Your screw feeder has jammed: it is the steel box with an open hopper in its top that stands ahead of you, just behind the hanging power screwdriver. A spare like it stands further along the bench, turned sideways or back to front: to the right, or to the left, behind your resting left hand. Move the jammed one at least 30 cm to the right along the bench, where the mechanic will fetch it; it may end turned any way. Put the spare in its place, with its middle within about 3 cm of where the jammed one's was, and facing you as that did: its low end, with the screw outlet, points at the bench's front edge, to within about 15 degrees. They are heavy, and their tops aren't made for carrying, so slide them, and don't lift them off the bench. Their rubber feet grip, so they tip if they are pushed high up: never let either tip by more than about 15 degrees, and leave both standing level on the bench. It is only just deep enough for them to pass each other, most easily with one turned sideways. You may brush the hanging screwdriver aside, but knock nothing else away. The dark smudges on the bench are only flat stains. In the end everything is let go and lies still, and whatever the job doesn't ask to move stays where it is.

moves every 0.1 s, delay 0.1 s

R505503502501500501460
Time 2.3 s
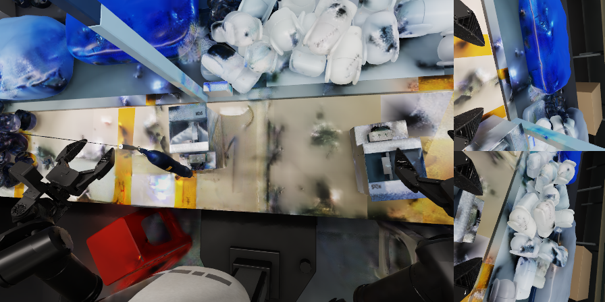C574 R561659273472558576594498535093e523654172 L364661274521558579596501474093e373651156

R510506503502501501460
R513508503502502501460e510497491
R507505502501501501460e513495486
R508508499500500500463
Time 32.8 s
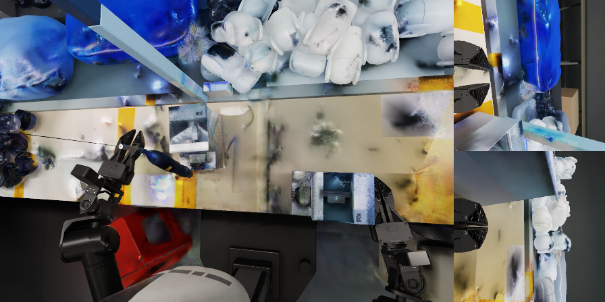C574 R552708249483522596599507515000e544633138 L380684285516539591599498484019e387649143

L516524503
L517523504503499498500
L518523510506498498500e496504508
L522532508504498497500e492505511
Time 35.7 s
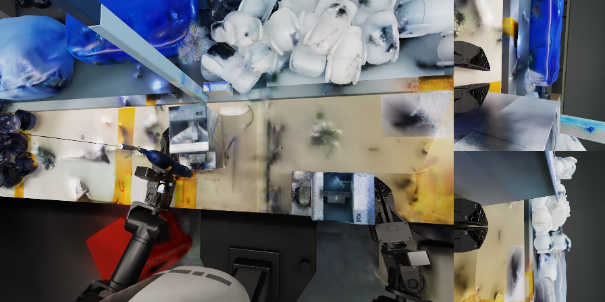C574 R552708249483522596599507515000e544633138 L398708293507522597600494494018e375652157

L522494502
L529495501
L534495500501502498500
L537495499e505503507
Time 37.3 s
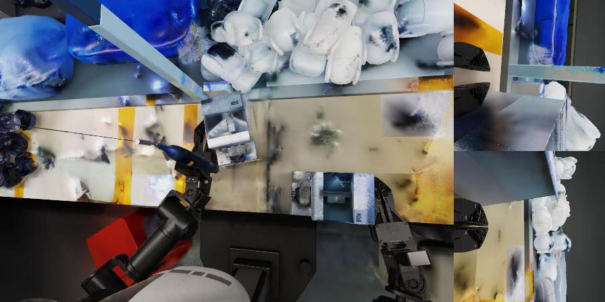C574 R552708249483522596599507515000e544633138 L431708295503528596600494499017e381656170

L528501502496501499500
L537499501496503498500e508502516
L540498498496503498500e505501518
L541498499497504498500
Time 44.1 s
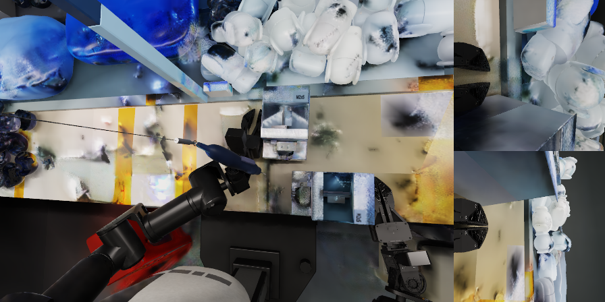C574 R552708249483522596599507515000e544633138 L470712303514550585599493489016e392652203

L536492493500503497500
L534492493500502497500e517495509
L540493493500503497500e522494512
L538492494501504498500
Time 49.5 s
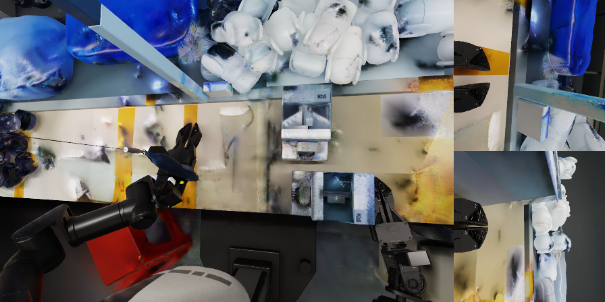C574 R552708249483522596599507515000e544633138 L412707292507549587600490497018e341634199

L469499488501506500500
L461502487501505502500
L480501476501507502500
L494498467502510502500
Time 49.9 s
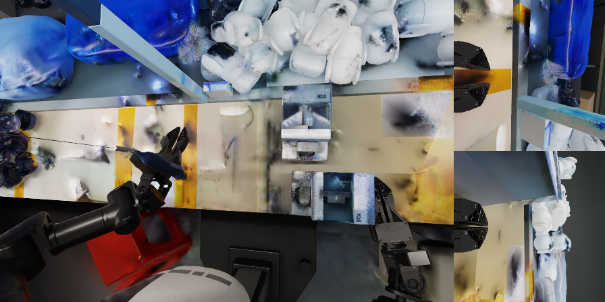C574 R552708249483522596599507515000e544633138 L403705287516547587599491487018e333628194

L500500460501512501500e484486479
L496502475500506501500e490492484
L496500478501505501500
L501495472503510501500
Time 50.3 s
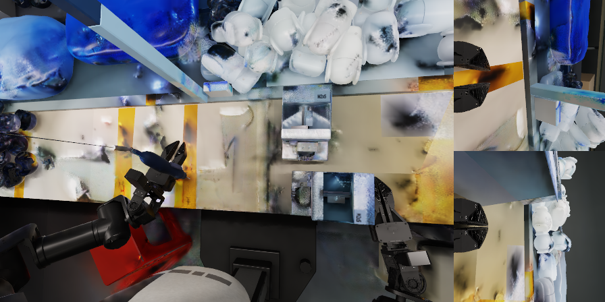C574 R552708249483522596599507515000e544633138 L405704275528544585596492473018e329623188

L500499462502512502500
L498501476501506501500
L500501477501506501500
L505498470502510501500
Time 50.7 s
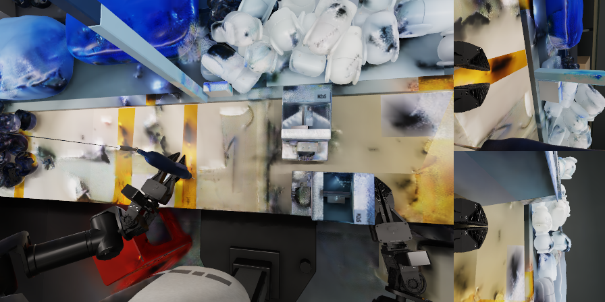C574 R552708249483522596599507515000e544633138 L408703264539541582591494460018e326619185

L504501463501511501500
L506501464502512500500
L508502465502512500500
L507504468502511501500
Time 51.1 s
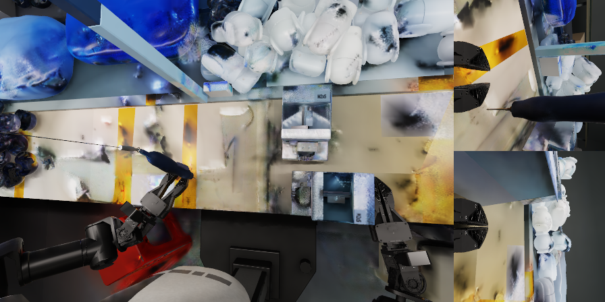C574 R552708249483522596599507515000e544633138 L413702250554538575582496444018e324617183

L510504469502511501500
L513504469502512500500e500502490
L513504471502511500500e501503490
L515504475503510500500
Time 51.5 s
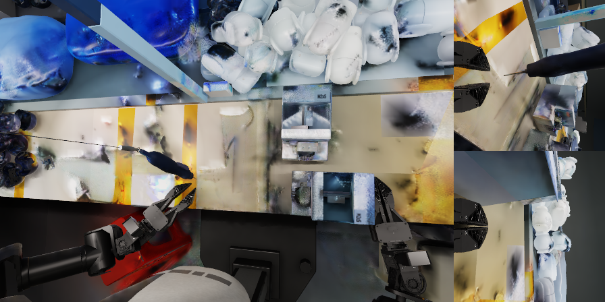C574 R552708249483522596599507515000e544633138 L419703237566536566571498430018e324617180

L520505475503512499500
L520505476502511499500
L520506477502511499500
L524506478503512499500
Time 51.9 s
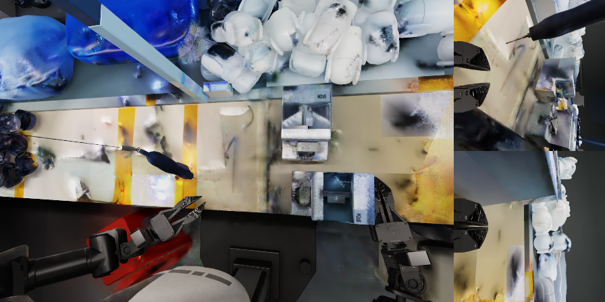C574 R552708249483522596599507515000e544633138 L429704226578532554557500418018e326621179

L525507480503511499500
L526507481502511499500
L528507482502511499500
L529506483503511499500
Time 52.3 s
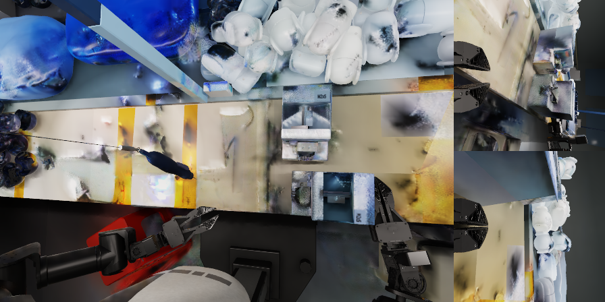C574 R552708249483522596599507515000e544633138 L441706218587529541542502409018e330626180

L517504490502507499500
L517503491501506499500e508510497
L524504487502509499500e511513497
L529503486502509498500
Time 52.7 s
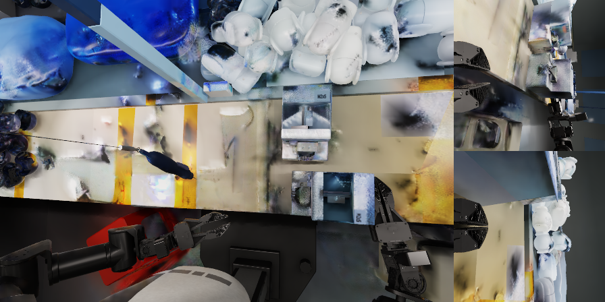C574 R552708249483522596599507515000e544633138 L451708211592526529529504404018e334631181

L519503492501506499500
L515501494501505499500
L515501493501506499500
L514501493501505499500
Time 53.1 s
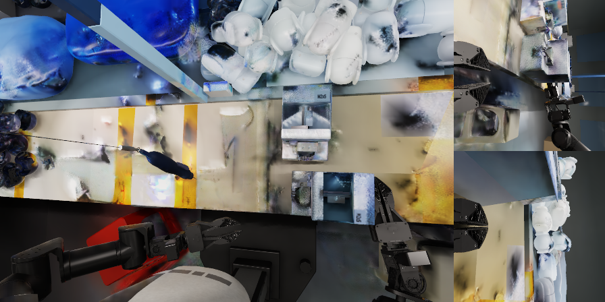C574 R552708249483522596599507515000e544633138 L459708207595523520520505402018e338635181

L511501496501503500500
L508501496500503500500
L507500497500503500500
L505501499
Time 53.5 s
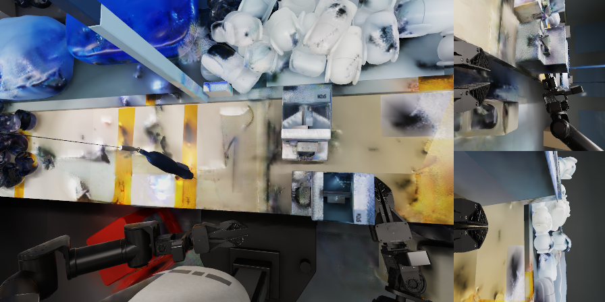C574 R552708249483522596599507515000e544633138 L463708205596523516515505401018e340637183

L505500499501501500500
L505500498501502499500
L504501498
L503501499500501500500
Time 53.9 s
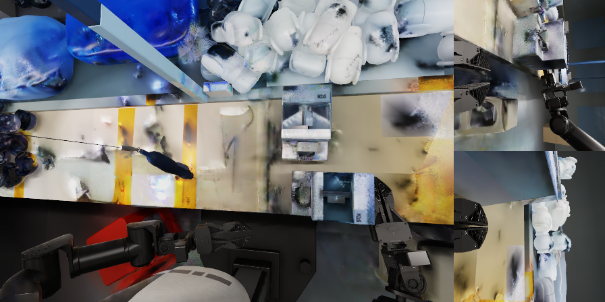C574 R552708249483522596599507515000e544633138 L466708204597522514513506401018e341638183

L502501499
hold
hold
L499501502
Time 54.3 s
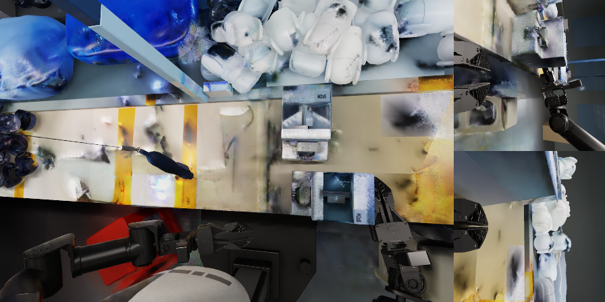C574 R552708249483522596599507515000e544633138 L467708204597522513512506401018e342639183

L499501502
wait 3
R496500501
R493500504
R490501505500498500500
R489501506
R488500508
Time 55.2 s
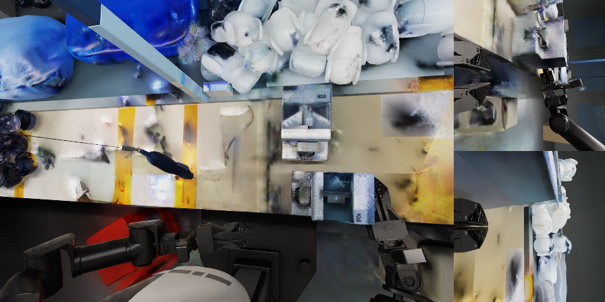C574 R549708251482522596598507517000e544633138 L466708204597522513512506401018e342639183

R487498508501498500500
R485496505501499501500
R484495503
R483495501
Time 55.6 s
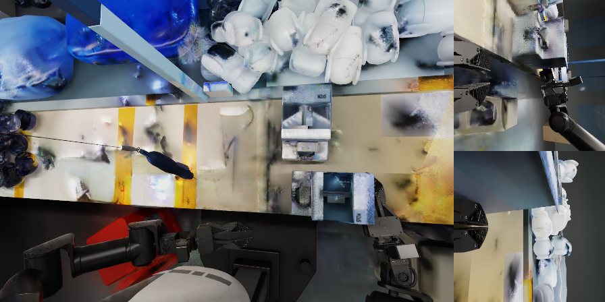C574 R547708252485523596599507514000e543633138 L466708204597522513512506401018e342639183

R477495500501499500500
R474496500501501500500
R470496499501501502500
R469497500e485504492
